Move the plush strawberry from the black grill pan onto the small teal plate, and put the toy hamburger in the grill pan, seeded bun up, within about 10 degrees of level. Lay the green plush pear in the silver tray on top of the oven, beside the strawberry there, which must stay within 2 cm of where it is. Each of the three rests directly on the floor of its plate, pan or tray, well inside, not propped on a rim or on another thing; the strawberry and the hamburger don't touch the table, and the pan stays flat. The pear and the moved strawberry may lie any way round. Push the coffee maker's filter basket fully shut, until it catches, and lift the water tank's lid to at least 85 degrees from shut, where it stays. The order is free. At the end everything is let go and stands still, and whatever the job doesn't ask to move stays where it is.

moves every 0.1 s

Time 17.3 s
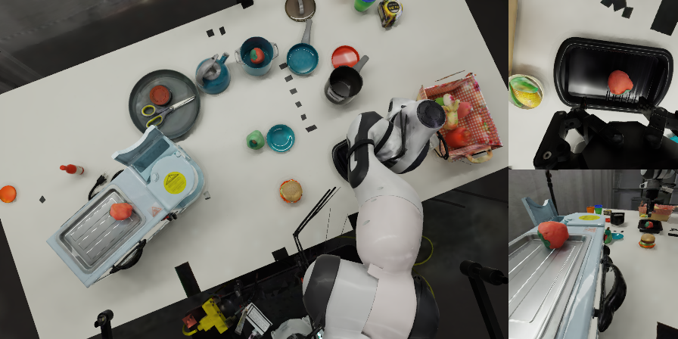C585 R599769298500600499420499440089e548643209

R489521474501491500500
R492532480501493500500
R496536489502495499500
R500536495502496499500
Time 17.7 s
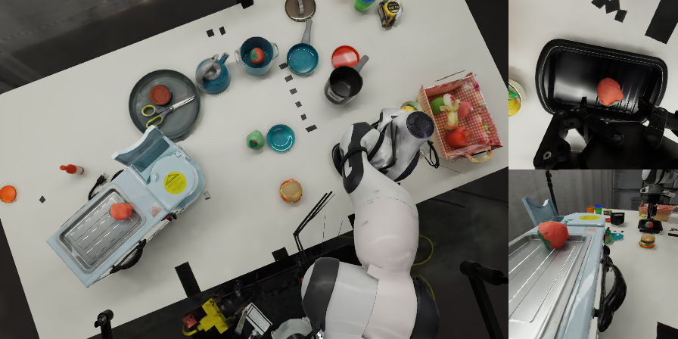C585 R595775292499600498423498436089e548643209

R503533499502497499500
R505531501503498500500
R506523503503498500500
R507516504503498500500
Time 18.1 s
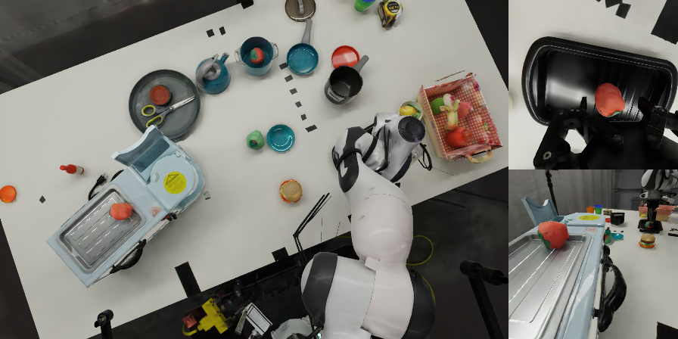C585 R595782291500600497424498435089e548646210

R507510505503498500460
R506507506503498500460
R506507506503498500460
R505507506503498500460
